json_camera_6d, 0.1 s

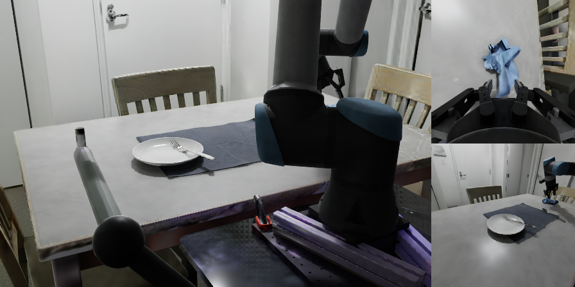R 376 -141 1499, 46 81 36, 88 -46 -9, 49. Camera 504, 0 -93 -36
{"arm": {"position": [0.376, -0.141, 1.499], "rotation": [-0.090, -0.356, 0.930, 0.882, -0.463, -0.092], "gripper": 0.049}}

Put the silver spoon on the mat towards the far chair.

{"arm": {"position": [0.337, -0.140, 1.454], "rotation": [-0.097, -0.355, 0.930, 0.917, -0.396, -0.055], "gripper": 0.025}}
